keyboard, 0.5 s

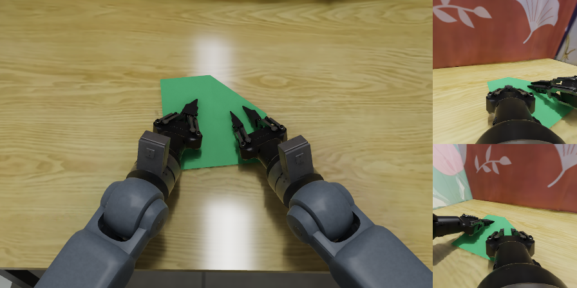R 43 916 498, -40 42 82, 90 1 43, 24. L -40 920 523, 29 40 87, 95 0 -32, 0. Camera 927, 0 90 43, 100 0 0

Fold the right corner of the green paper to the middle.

R> d32 r3 s60 k1 e11 j3 z8
